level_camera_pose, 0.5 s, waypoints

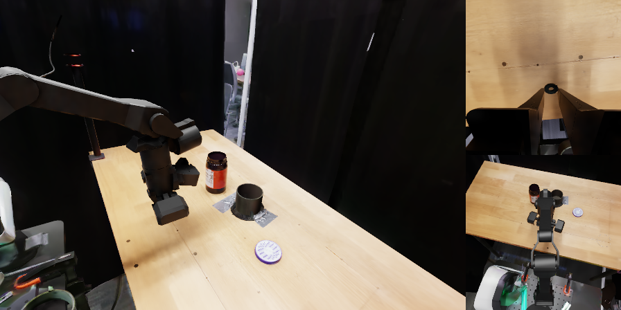R -132 391 416, 7 100 2, 48 -2 -88, 16. Camera 474, 3 47 88, 100 -6 0
R467598354507600502548498412016

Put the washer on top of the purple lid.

R519603348524596511543499410012
